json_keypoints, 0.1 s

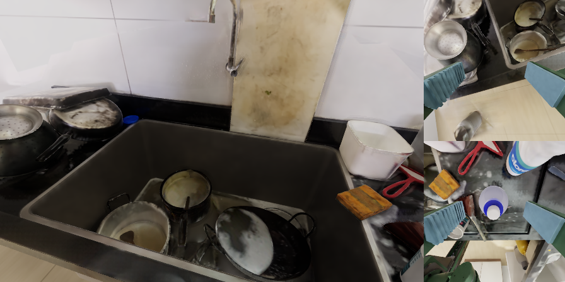R 394 -578 561, -1 0 -100, -27 -96 1, 86. L 419 466 553, 55 0 -83, -52 -78 -34, 86. Base. Camera 136 -2 760, 83 0 -56, 0 -100 1
{"right": {"points": [394.9, -576.9, 680.6, 408.4, -526.5, 560.3, 380.1, -628.5, 561.0]}, "left": {"points": [353.0, 466.3, 653.4, 391.8, 424.5, 535.4, 447.0, 507.1, 571.6]}, "base": [0.0, 0.0, 0.000]}

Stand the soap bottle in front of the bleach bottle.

{"right": {"points": [394.7, -576.8, 671.6, 408.2, -526.4, 551.3, 379.9, -628.3, 551.9]}, "left": {"points": [353.0, 466.4, 653.4, 391.9, 424.6, 535.3, 447.1, 507.3, 571.6]}}
